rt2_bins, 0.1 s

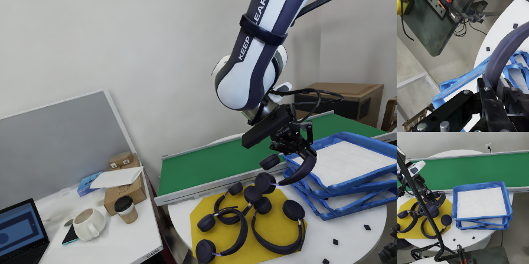R 375 -24 282, -41 -44 -79, 60 52 -60, 12. Camera 58 315 599, 90 -17 -40, -28 -93 -24

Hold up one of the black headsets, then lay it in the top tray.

0 128 118 136 117 137 129 255
